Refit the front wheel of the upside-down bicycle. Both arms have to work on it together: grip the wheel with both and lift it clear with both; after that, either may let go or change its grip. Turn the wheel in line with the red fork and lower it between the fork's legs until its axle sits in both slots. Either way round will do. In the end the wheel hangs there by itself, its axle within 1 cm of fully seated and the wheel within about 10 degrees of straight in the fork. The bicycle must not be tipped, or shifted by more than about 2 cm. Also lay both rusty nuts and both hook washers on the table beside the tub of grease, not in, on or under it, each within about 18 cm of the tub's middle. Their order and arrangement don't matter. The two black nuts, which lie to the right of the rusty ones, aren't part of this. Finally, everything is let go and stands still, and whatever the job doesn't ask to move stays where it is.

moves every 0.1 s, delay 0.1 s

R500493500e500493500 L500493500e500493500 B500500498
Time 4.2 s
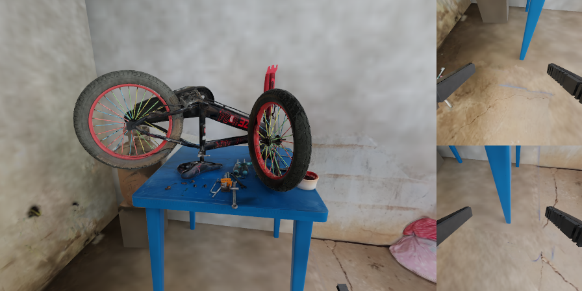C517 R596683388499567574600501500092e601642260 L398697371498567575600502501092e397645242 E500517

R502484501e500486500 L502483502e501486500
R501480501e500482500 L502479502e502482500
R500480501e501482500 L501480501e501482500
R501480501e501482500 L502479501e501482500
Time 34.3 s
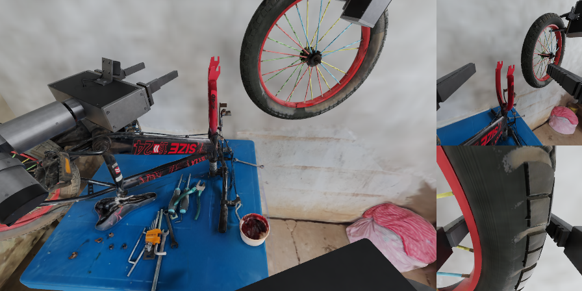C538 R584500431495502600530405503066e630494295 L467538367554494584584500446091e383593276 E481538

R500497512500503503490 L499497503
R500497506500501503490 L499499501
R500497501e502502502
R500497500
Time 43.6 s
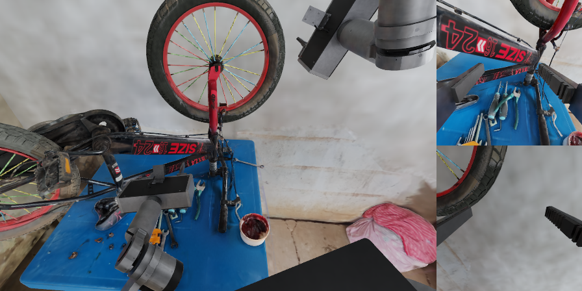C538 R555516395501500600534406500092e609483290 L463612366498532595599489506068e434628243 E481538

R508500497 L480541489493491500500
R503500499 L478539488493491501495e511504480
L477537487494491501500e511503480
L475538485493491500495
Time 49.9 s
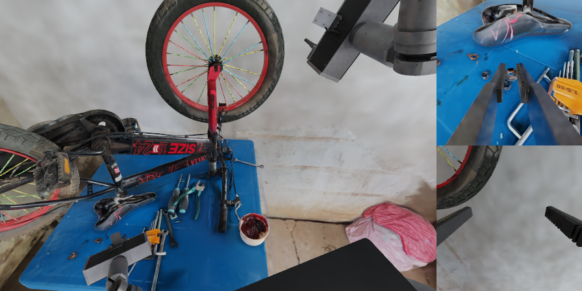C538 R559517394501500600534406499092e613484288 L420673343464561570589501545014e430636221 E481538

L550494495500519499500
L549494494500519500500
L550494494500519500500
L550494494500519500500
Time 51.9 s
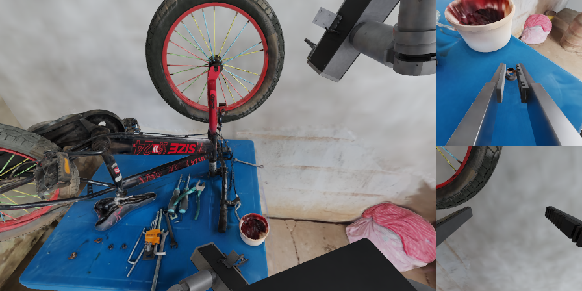C538 R559517394501500600534406499092e613484288 L523681330559562552566500425014e434632233 E481538

L506510505
L503507502
L501503501
L500501500500500501520
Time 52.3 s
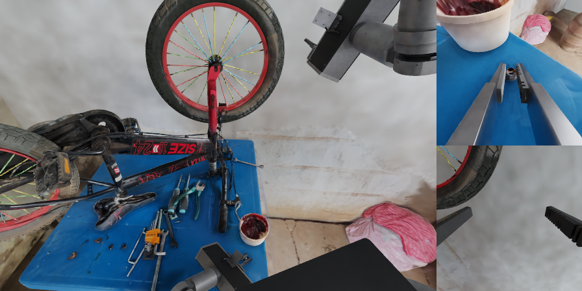C538 R559517394501500600534406499092e613484288 L526685332560561551565499424014e439631233 E481538

L500500500500500501520
L500500500500500500512
hold
hold
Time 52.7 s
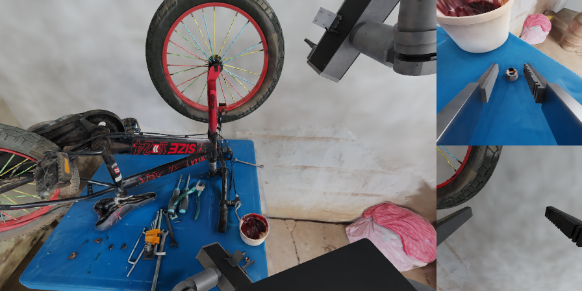C538 R559517394501500600534406499092e613484288 L526685332560562551565500424033e439630234 E481538

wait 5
L498496498
L496492496
L489486494
L482481493500499500500
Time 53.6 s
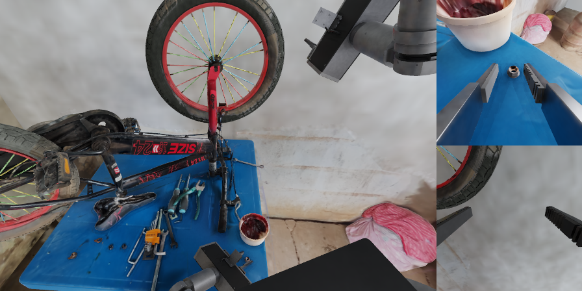C538 R559517394501500600534406499092e613484288 L524683331559562551566500425033e438631232 E481538

L469481493500496500500e497507474
L458483494500494500500e496508470
L448486497500492500500
L441492498500491500500
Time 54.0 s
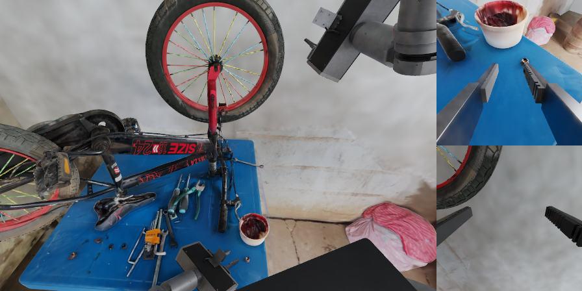C538 R559517394501500600534406499092e613484288 L509675329556562555570500429033e434635223 E481538

L438494499500491500500
L437492500500491500500
L437493500500491500500
L438493500500490500500
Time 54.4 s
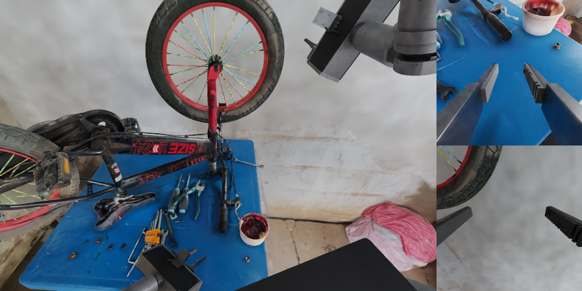C538 R559517394501500600534406499092e613484288 L482671329548561563580500439033e424638214 E481538

L438493499500490500500e481502485
L438494499500491500500
L438496499499491500500
L438498499499491500500
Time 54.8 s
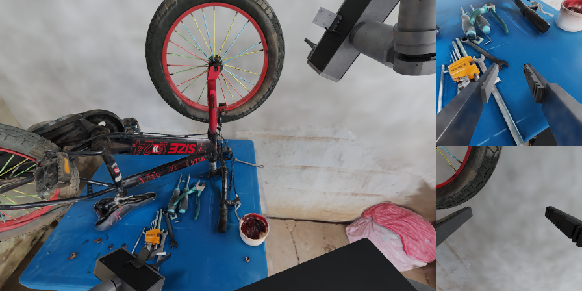C538 R559517394501500600534406499092e613484288 L455669329538561569588500452033e414639207 E481538

L438500499500491500500
L437502498500491500500
L437503498500492500500
L436503497500492501500
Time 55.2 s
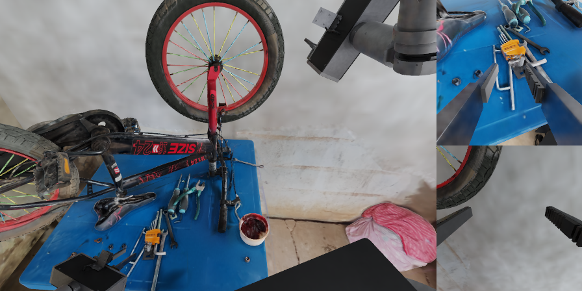C538 R559517394501500600534406499092e613484288 L427669328528562573593500464033e402638203 E481538

L437502498500491501500
L437503498500491500500
L437503498500491500500
L437503498500491500500
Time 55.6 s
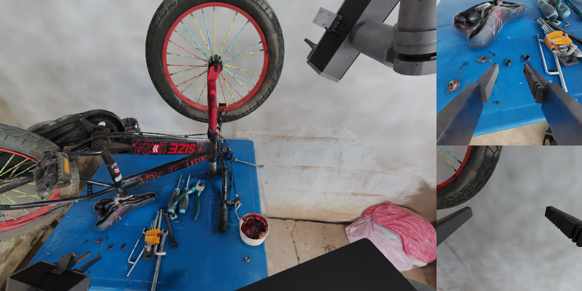C538 R559517394501500600534406499092e613484288 L399670327518562577597500477033e390635198 E481538

L447506501500492500500
L457509504500494500500
L471512507500496500500e485494504
L484513509
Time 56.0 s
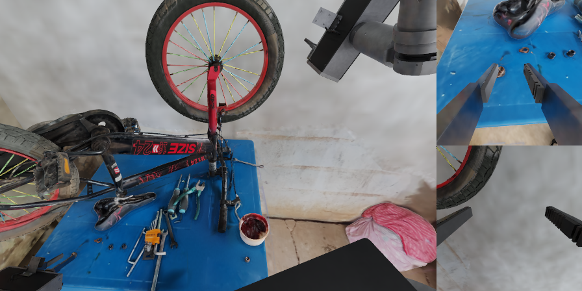C538 R559517394501500600534406499092e613484288 L378674328509562578599500488033e382632197 E481538

L493510507
L499507506
L501503503
hold
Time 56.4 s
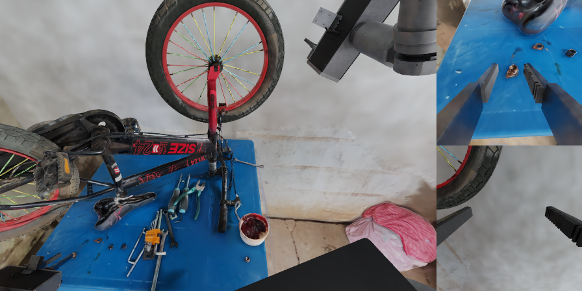C538 R559517394501500600534406499092e613484288 L374678330508562578599500489033e380632200 E481538

hold
hold
L502503503
L503506505
L503508507
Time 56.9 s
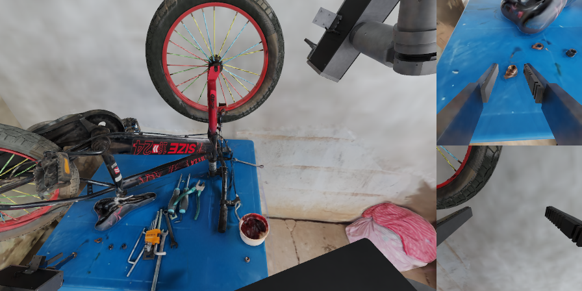C538 R559517394501500600534406499092e613484288 L375679331508562578599500489033e380632200 E481538

L503509509
L503508510
L502507509
L501505505
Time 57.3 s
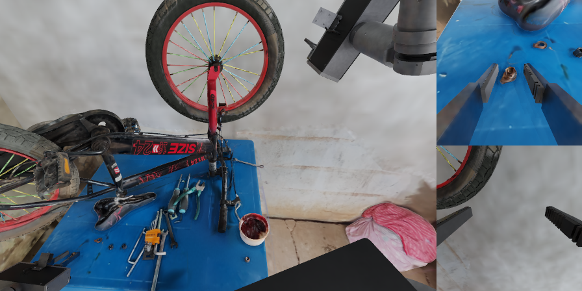C538 R559517394501500600534406499092e613484288 L376683335508562578599500489033e382633204 E481538

L500504501
L500503499
L500502498
L500501499500499500494
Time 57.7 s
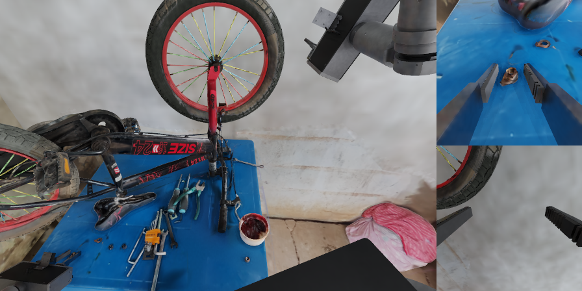C538 R559517394501500600534406499092e613484288 L376685336508562578599500489033e382633205 E481538

L500500500500499500494
L500499500500500500488
L500499500500500500488
L500500500500500500488
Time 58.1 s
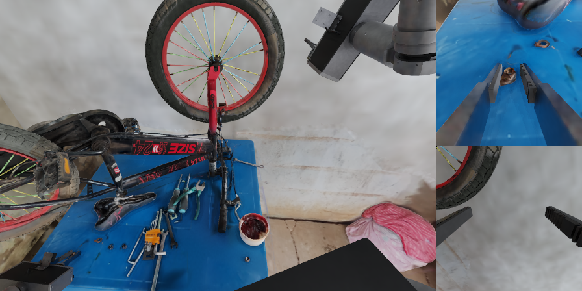C538 R559517394501500600534406499092e613484288 L376685336508562578599500490021e383633205 E481538

L500500500500500500490
L500499500500500500492
L500499500500500500492
L500500500500500500495
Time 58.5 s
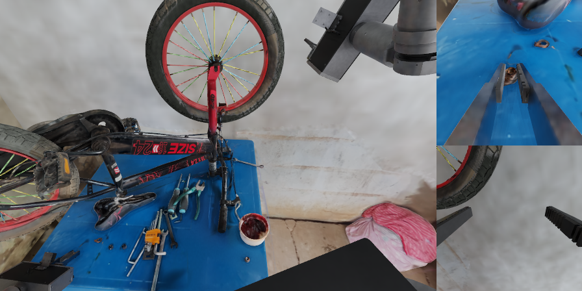C538 R559517394501500600534406499092e613484288 L376685336508562578599500490015e383633205 E481538

L500500500500500500495
L500499500500500500504
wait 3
L500497500
L500495499
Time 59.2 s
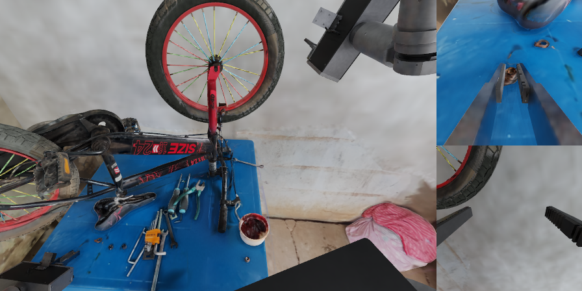C538 R559517394501500600534406499092e613484288 L377685336508562578599500490015e383633204 E481538

L500489494
L500482490
L508480488500502500500
L517479486500503500500
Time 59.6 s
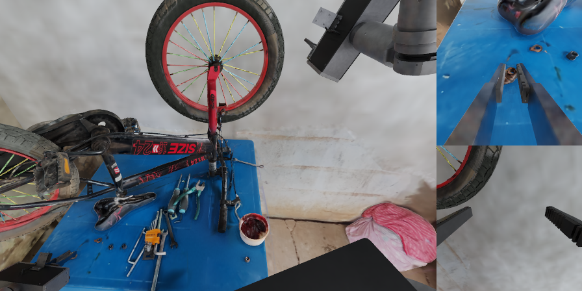C538 R559517394501500600534406499092e613484288 L377679333509562578599500489015e383633202 E481538

L532483489500505500500
L545487494500507500500
L555491499500508500500
L561493502500509500500
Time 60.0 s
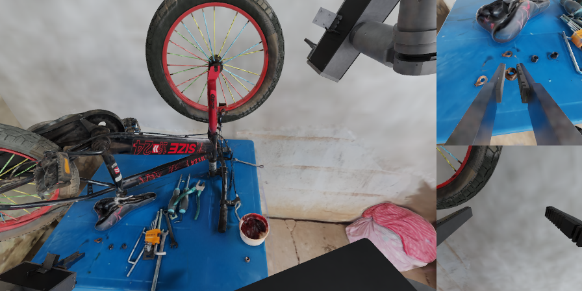C538 R559517394501500600534406499092e613484288 L393673329515562577598501481014e387634199 E481538

L563494502500510500500
L564494502500510500500
L562493503500509500500
L562493503500509499500
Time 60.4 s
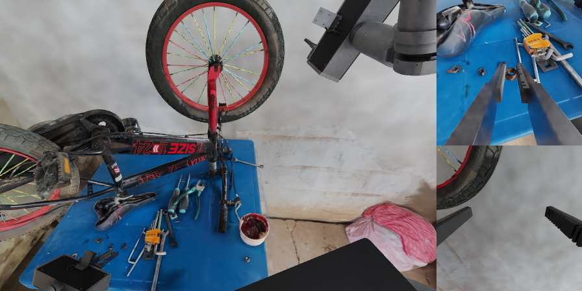C538 R559517394501500600534406499092e613484288 L420671330526562574594500466014e397637203 E481538

L563494502500510499500
L563496502500510500500
L562499502500510500500
L562502502501510500500
